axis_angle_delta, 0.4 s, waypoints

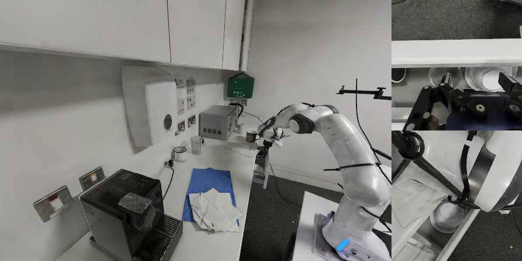R 498 -472 -80, 9 3 -100, -26 97 1, 87. Camera 228 782 606, 60 -71 -36, -76 -65 0

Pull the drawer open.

position: -0.6 -0.2 0.0; rotation: 0.30 -0.95 -0.10 0.2
